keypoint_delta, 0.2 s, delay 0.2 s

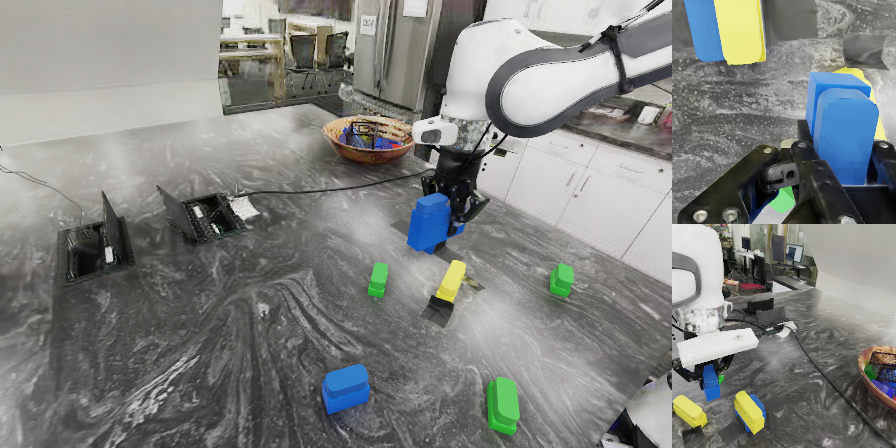R 232 367 524, 4 100 -5, 57 -6 -82, 32. Camera 497, 2 58 82, 100 -4 0

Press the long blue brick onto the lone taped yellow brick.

R533507472502497480476504542
